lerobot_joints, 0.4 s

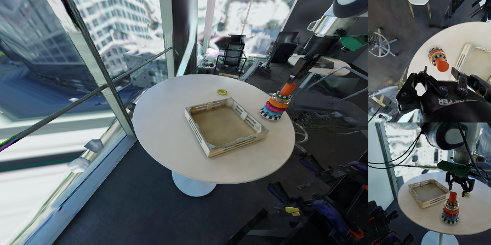R joints -12 16 -10 -117 4 133 -26, 549 -215 204, 0 0 -100, -5 100 0, 78. Camera 348 471 446, 61 -34 -72, -48 -88 1
{"j1.pos": -12.0, "j2.pos": 15.9, "j3.pos": -9.8, "j4.pos": -117.5, "j5.pos": 4.4, "j6.pos": 132.8, "j7.pos": -25.9, "grip.pos": 89}

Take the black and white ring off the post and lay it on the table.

{"j1.pos": -11.4, "j2.pos": 18.7, "j3.pos": -9.2, "j4.pos": -120.6, "j5.pos": 5.3, "j6.pos": 138.7, "j7.pos": -25.4, "grip.pos": 90}
